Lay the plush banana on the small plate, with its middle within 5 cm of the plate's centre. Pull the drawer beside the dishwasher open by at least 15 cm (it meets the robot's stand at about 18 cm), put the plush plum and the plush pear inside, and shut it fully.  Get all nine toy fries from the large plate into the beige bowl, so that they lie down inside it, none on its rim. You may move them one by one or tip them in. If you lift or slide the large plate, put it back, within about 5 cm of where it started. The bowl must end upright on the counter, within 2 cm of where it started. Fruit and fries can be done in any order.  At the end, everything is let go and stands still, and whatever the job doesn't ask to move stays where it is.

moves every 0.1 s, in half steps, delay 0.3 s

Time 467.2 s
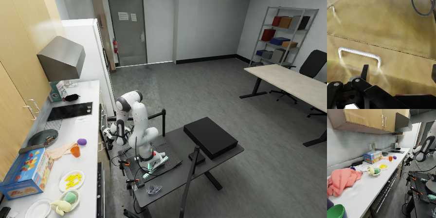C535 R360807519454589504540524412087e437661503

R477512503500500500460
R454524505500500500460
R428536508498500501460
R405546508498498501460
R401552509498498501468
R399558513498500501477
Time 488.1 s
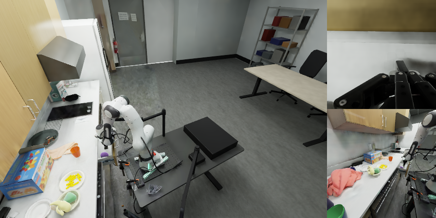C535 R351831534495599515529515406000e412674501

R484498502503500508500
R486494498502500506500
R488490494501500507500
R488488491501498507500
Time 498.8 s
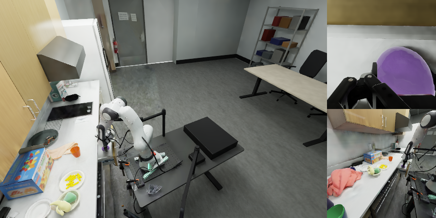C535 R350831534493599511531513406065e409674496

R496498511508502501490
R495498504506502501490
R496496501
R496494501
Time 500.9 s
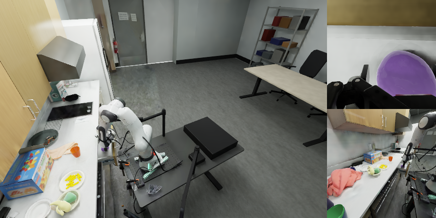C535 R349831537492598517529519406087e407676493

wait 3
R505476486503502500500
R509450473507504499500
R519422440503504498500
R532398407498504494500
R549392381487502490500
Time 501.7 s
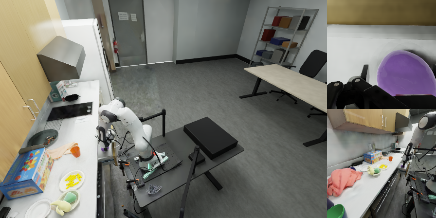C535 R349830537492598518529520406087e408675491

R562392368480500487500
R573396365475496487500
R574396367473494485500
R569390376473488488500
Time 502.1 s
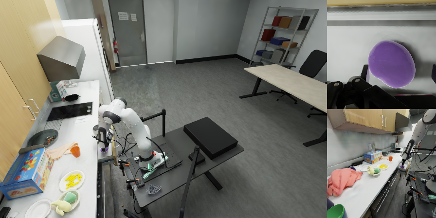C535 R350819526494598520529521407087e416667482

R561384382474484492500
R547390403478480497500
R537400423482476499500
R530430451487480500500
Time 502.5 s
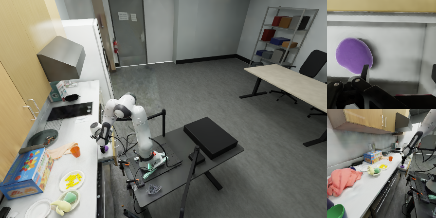C535 R357806508500600510533509406087e436658484

R525458473492486499500
R522480486494490499500
R517492492498492497500
R515494496498492497500
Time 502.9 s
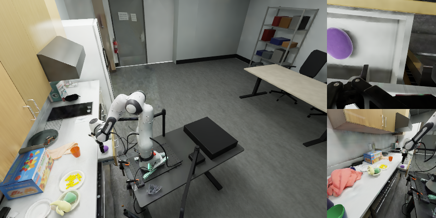C535 R360793498499600502540502408087e452655488

R512494496498494497500
R510494497
R508494497
R504496499
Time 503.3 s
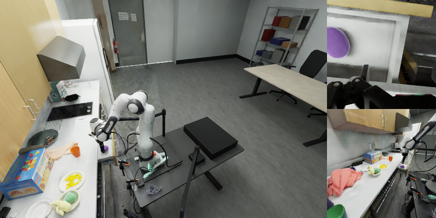C535 R362792497499600501542501409087e455654489

R503498500
hold
hold
hold
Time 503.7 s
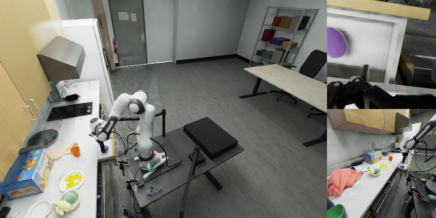C535 R363792496500600500544500410087e456654489

hold
hold
hold
hold
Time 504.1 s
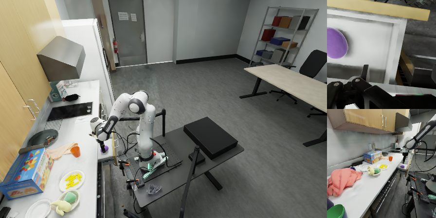C535 R363791496500600500543500410087e456654489

R494500499e496500498
R487496493503504500500e492500496
R473490481503508500500e487500493
R456482466504514502500e479500489
R438474449505520504500e471500482
R425470429505524504500e462502477
R415468409505528504500e451502470
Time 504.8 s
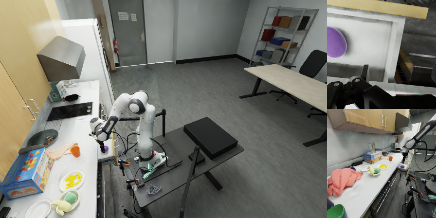C535 R362791495499600500542500409087e456654489

R407466390504532505500e442504464
R404466372504536505500e437506458
R405466354502538506500e433508453
R410464337502540506500e434510447
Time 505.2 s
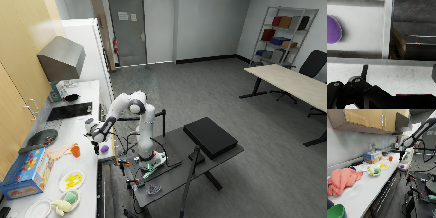C535 R353785485495600501533502406087e455654487

R418464318499542506500e434512445
R430464304496542505500e436514441
R443466292494542505500e438516439
R458468285492542503500e442516438
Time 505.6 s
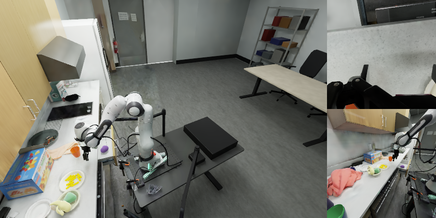C535 R342778463491600501516502401087e449655481

R472470281488542501500e445518436
R488472282487540500500e450520435
R502474286488538497500e457520435
R513478298488536497500e460522435
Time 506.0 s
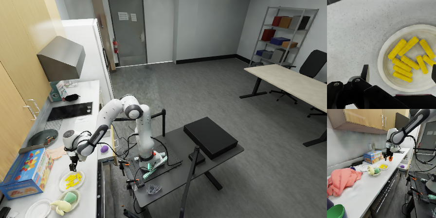C535 R336771432487599498498498400087e445656474

R520480313489534496500e465522438
R524484332491532495500e469520440
R526488351491528495500e473520445
R526492374494524495500e476518453
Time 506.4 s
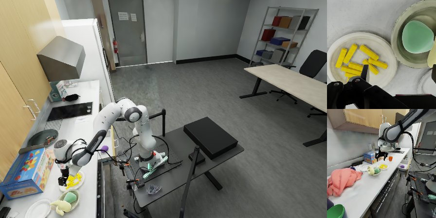C535 R339765401486599492481490402087e441657467

R521498400496520495500e478516459
R512502430499516496500e480514467
R500506457500512497500e482512473
R493510475500508497500
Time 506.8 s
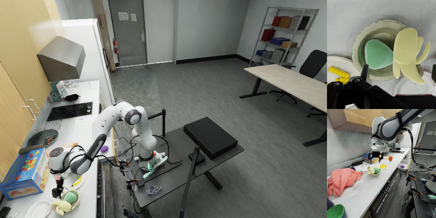C535 R345761380486598488471484406087e440659462

R491510485502506499500
R492512486503506498500
R493510488503506498500
R493510488503506498500
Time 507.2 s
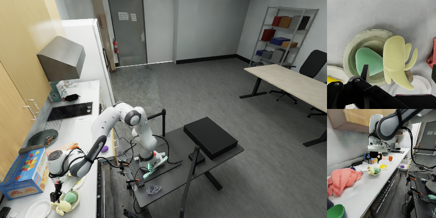C535 R346760375487598487467483407087e439659460

R493510488
R494508489
R496504495
hold
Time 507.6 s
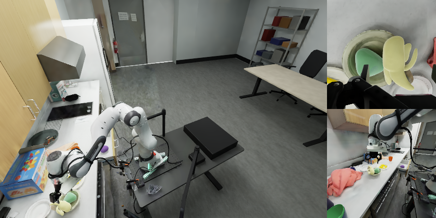C535 R346761374488598488466484407087e438660459

R500498503
R501496504
R501498504
R501498504
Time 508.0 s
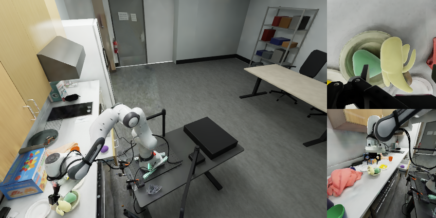C535 R345762372488599488464485408087e437661458

R501498504
R501498504
R502498503
R502498503
R502498503
R498522501498500501476
R494548499498500501476
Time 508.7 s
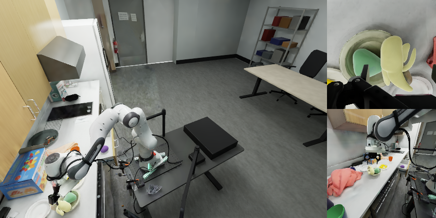C535 R345762373488599489465485408087e437661458

R489576499498502501478
R482596493498502501488
R481582492
R481572489
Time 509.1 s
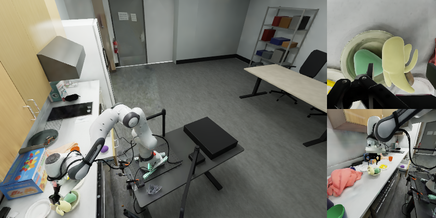C535 R345764373488599489465486408071e436661457

R482562486
R483556488495502504500
R485552487495502504500
R486546488
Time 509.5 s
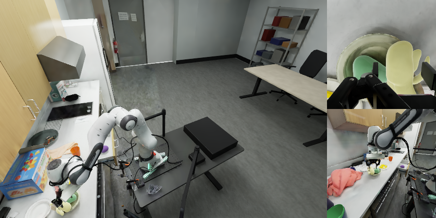C535 R344775373489599490464487408063e433664454

R487540490
R488534491
R488532491
R488530491
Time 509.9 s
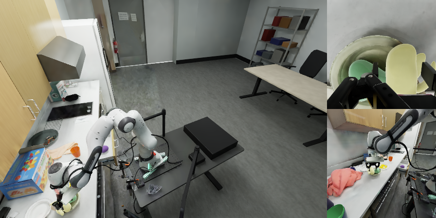C535 R343781372489599490464487408063e430666451

R488528491
R491520492
R491510492
R492506493495500504460
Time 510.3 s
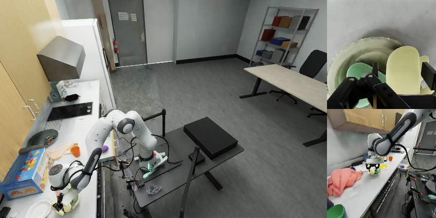C535 R343784372488599490464487408063e429667450

R492506493495500504460
R492506493495500504460
R492506493497500502460
R492506493497500502460
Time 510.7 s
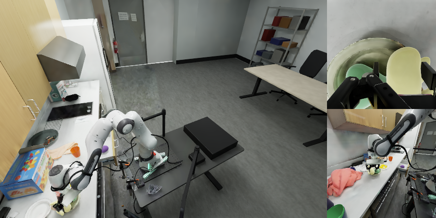C535 R343785372488599490464487408056e429667450

R494506495497500502460
R495508496496500501460
R499506498497500500460
R501504502
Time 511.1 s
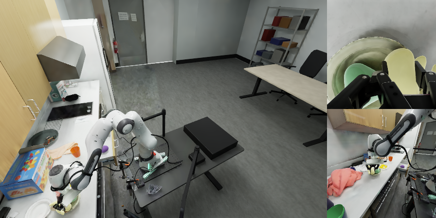C535 R342785371488599490464486408039e428667450

hold
hold
hold
hold
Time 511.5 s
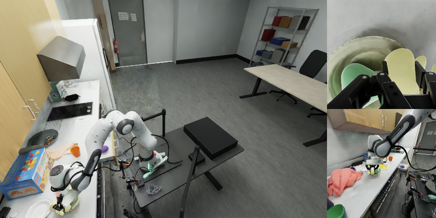C535 R342786371487598489464485408039e428668449

hold
hold
hold
hold
R494474499
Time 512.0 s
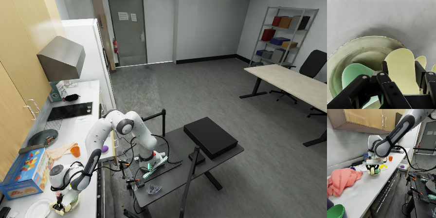C535 R341786371487598488463484408039e428668449

R487448500
R458420502501494504490
R434396503502488506490
R413418509505480509490
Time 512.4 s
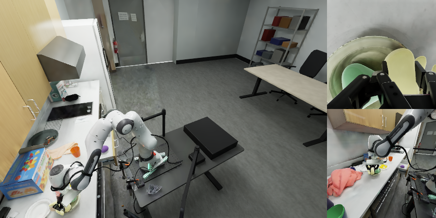C535 R341786371487598488464484408039e428667450

R403450512506474511490
R400484514507472512490
R397512511507472512490
R392526505507470512490
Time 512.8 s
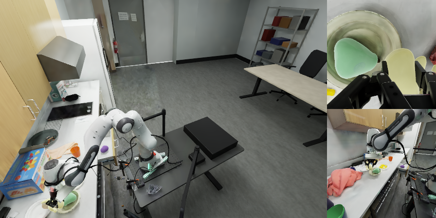C535 R333774371483598485471481406039e428667452

R389530500507470515490
R390536494505472516490
R397538491504474515490
R416532489503480513490
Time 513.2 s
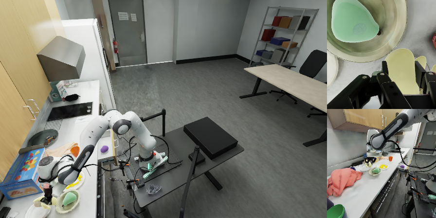C535 R320774375480597485486482403039e423670451

R433534486502486509490
R448532482502492506490
R457530480502494506490
R465522481502496506490
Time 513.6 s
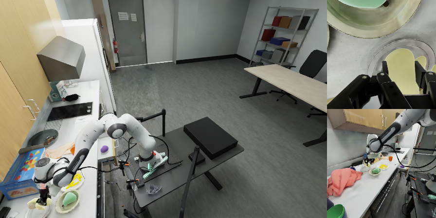C535 R308780376476596483498482402039e415676449

R469520483501496504490
R473518485
R475516487
R475516487
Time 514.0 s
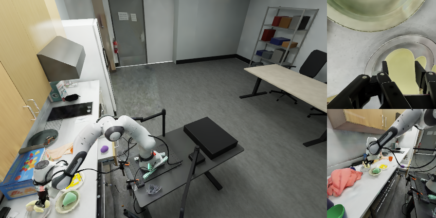C535 R305785375476595482501482402039e412679448

R476516486
R476516486
R479512486
R480506487
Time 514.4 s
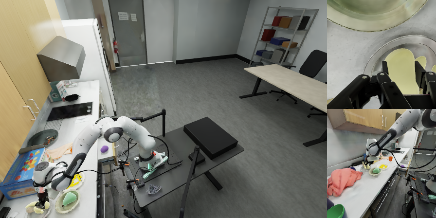C535 R304788375476595482502482402039e410681447

R481502489
R483498491
R483498491
R487498493
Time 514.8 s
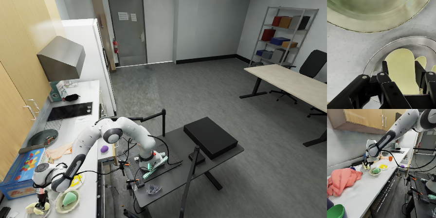C535 R303790374476595482502482402039e409683446

R489500496
R494502499
hold
hold
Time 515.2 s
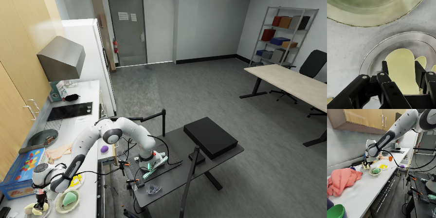C535 R301789373475595482502482402039e408684446

R504498502
R504498502
R504498502
R504498502
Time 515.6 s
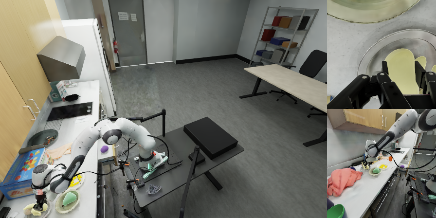C535 R300790373474595482503482402039e408684445

R504498502
R504498502
R504498502
R504498502502502499526
R503498500502502499526
R503498500500502500526
R503498500501500502521
R503498500501500502512
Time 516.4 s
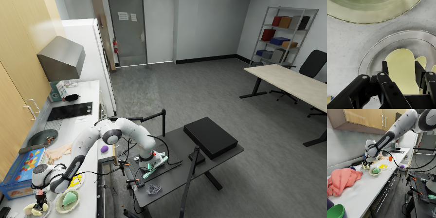C535 R300790373475595483503483402042e408684445

hold
hold
hold
R501498504
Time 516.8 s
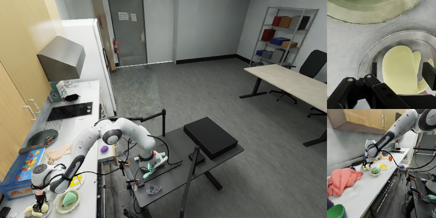C535 R301790372475595483502483402066e408684445

R501500504
hold
hold
hold
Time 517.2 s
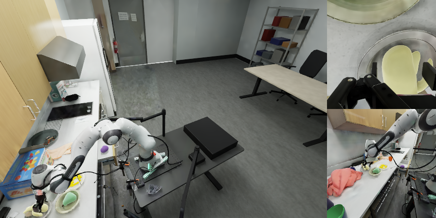C535 R301789373474595483502483401066e408684445

hold
hold
hold
hold
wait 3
